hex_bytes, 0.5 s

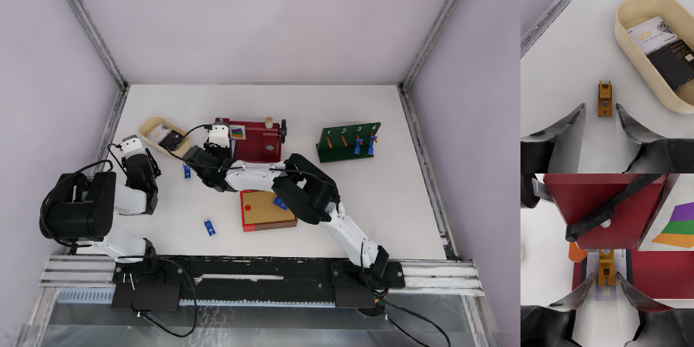R -130 801 530, 7 35 94, 100 -1 -7, 19. L -398 822 488, -43 36 83, 89 1 45, 31. Camera 874, -1 88 48, 100 1 0

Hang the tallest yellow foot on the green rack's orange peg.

80E8068268007FF810B7B8008008008008008099E3
